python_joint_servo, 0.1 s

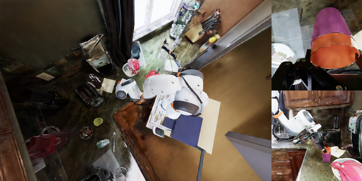R joints 0 0 3 -141 -58 150 101, 538 -20 98, 34 -40 -85, 76 65 0, 77. Camera 286 182 988, 8 -21 -97, -92 -38 0
arm.servo_j([-0.001, -0.008, 0.058, -2.459, -1.009, 2.609, 1.765])
arm.gripper.move(0.077)

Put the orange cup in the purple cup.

arm.servo_j([-0.001, -0.014, 0.058, -2.461, -1.007, 2.607, 1.759])
arm.gripper.move(0.038)
